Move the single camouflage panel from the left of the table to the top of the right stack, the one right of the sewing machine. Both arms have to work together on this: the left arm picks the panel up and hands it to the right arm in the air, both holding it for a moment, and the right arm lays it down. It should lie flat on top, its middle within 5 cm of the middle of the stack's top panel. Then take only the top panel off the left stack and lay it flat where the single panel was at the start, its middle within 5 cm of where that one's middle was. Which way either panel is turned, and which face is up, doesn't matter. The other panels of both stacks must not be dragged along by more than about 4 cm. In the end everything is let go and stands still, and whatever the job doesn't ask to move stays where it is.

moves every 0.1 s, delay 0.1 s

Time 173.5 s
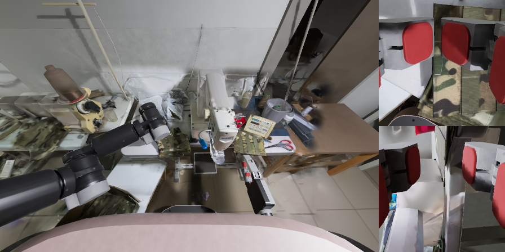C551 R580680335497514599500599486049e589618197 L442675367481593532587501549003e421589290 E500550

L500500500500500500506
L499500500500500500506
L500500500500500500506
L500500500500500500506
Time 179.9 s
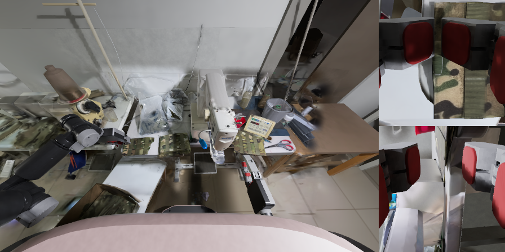C551 R580680335497514599500599486049e589618197 L390685366498593537600500505003e370605274 E500550

L500500500500500500506
L500500500500500500506
L500500500500500500506
L500500500500500500506
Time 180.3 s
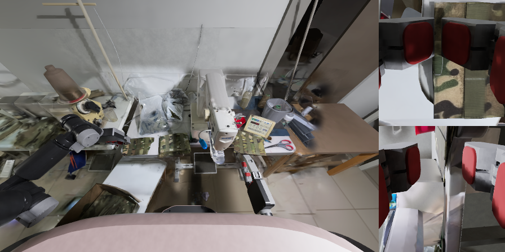C551 R580680335497514599500599486049e589618197 L390685366498593537600500505003e370605274 E500550

L500500500500500500506
L500500500500500500506
L500500500500500500506
L500500500500500500510
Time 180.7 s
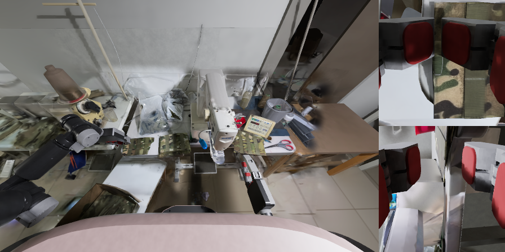C551 R580680335497514599500599486048e589618197 L390685366498593537600500505003e370605274 E500550

L500500500500500500510
L500499500500500500511
L500499500500500500514
L499495498500500500510
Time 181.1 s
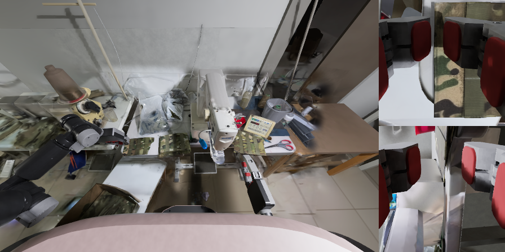C551 R580680335497514599500599486048e589618197 L389685366498593537600500505018e370605274 E500550

L499491497500500500510
L497476492500500500505
L495463488500500500508
L495462490
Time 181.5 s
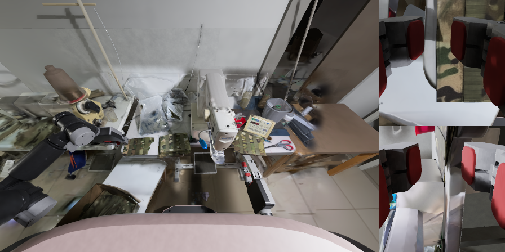C551 R580680335497514599500599486047e589618197 L389678363498593536600500505031e368604274 E500550

L495465490
L497480494500500500507
L499494500500500500506
hold
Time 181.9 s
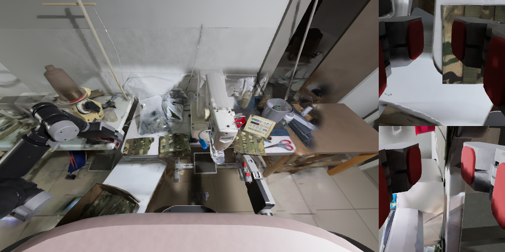C551 R580680335497514599500599486047e589618197 L387667360498593536600500505031e366601275 E500550

hold
L500500500500500500505
hold
hold
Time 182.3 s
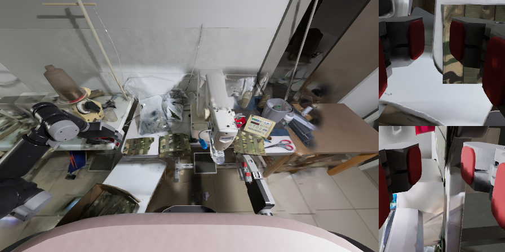C551 R580680335497514599500599486048e589618197 L387667360498593536600500505028e366600275 E500550

L500500500500500500508
hold
hold
L500500500500500500505
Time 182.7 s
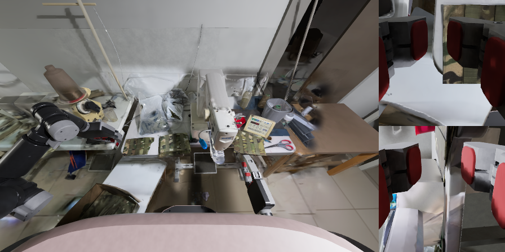C551 R580680335497514599500599486047e589618197 L387667360498593536600500505025e366600275 E500550

hold
hold
hold
L500500500500500500507
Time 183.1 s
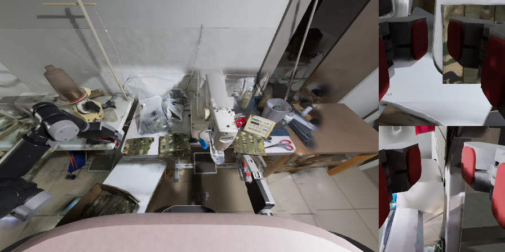C551 R580680335497514599500599486049e589618197 L387667360498593536600500505030e366600275 E500550

hold
hold
L500500500500500500506
hold
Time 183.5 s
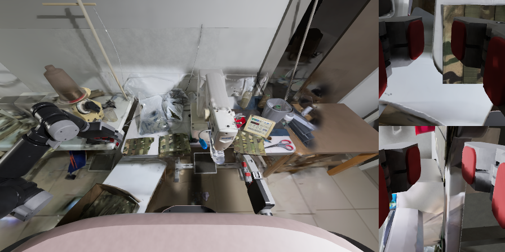C551 R580680335497514599500599486049e589618197 L387667360498593536600500505033e366600275 E500550

hold
hold
L500500500500500500506
hold
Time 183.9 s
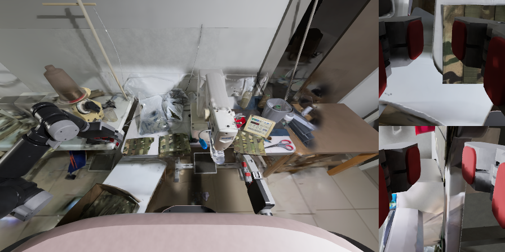C551 R580680335497514599500599486049e589618197 L387667360498593536600500505033e366600275 E500550

hold
L500500500500500500508
hold
hold
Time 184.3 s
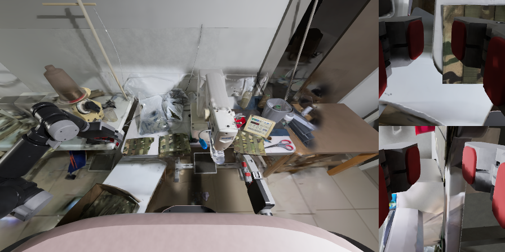C551 R580680335497514599500599486049e589618197 L387667360498593536600500505030e366600275 E500550

L500500500500500500505
hold
hold
hold
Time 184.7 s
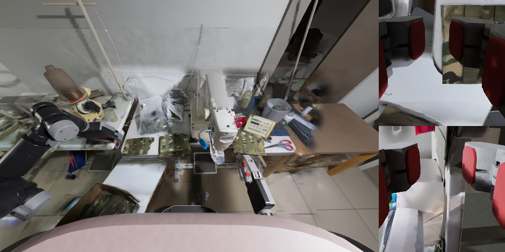C551 R580680335497514599500599486049e589618197 L387667360498593536600500505028e366600275 E500550

L500501500500500500508
hold
hold
L500500499500500500506
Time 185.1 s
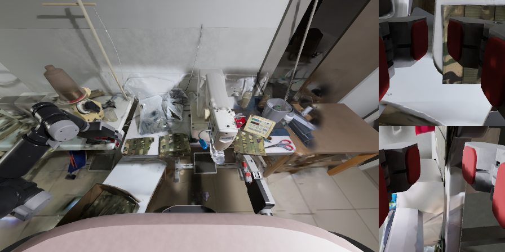C551 R580680335497514599500599486049e589618197 L387667360498593536600500505029e366600275 E500550

hold
hold
hold
hold
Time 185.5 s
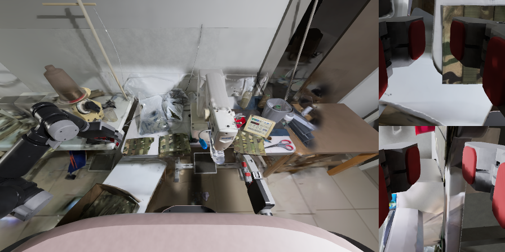C551 R580680335497514599500599486049e589618197 L387666360498593537600500505031e366600275 E500550

hold
hold
L500500500500500500507
hold
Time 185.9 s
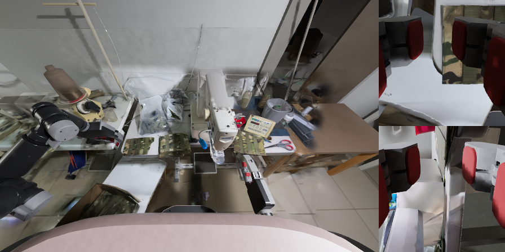C551 R580680335497514599500599486048e589618197 L387666360498593537600500505035e366600275 E500550

hold
L500500500500500500505
hold
hold
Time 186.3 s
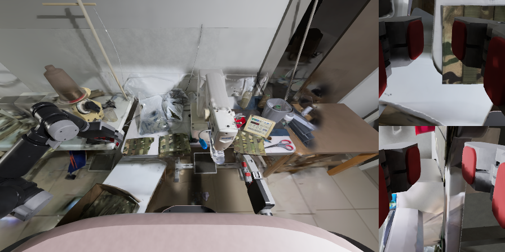C551 R580680335497514599500599486048e589618197 L387666360498593537600500505032e366600275 E500550

hold
L500500500500500500507
hold
hold
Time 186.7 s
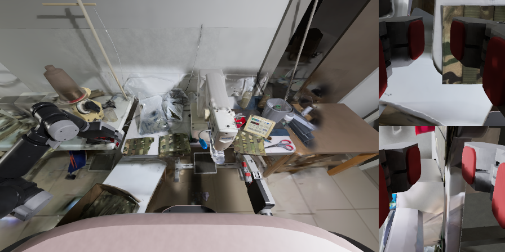C551 R580680335497514599500599486048e589618197 L387666360498593537600500505028e366600275 E500550

L500500500500500500508
hold
hold
hold
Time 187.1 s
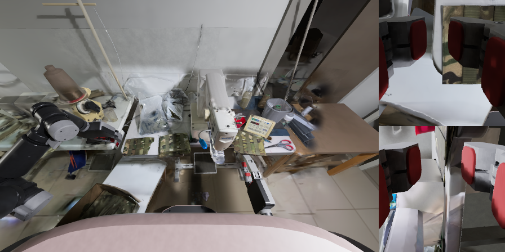C551 R580680335497514599500599486048e589618197 L387666360498593537600500505029e366600275 E500550

L500500500500500500505
hold
hold
L500500500500500500508
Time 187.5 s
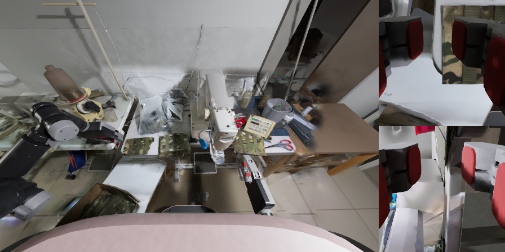C551 R580680335497514599500599486048e589618197 L387666360498593537600500505035e366600275 E500550

done
